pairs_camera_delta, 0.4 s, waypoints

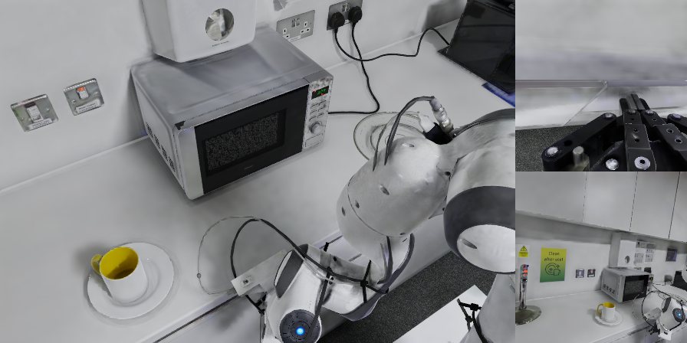R 45 290 1042, -8 8 99, 86 -49 11, 0. Camera 869, 0 -68 -73

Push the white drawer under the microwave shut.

position x=+7 y=+3 z=-14 rotation rx=+0.9 ry=-0.8 rz=-0.7 grip=+40
